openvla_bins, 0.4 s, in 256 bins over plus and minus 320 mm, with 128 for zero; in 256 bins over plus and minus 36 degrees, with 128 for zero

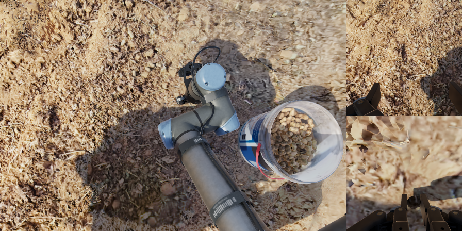R 63 -61 873, -13 14 98, 94 -29 17, 19. L -382 137 342, -12 -34 93, 99 -1 12, 88. Camera 868, 14 -13 -98

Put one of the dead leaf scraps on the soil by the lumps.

128 128 125 128 128 128 99 128 128 128 128 128 128 255
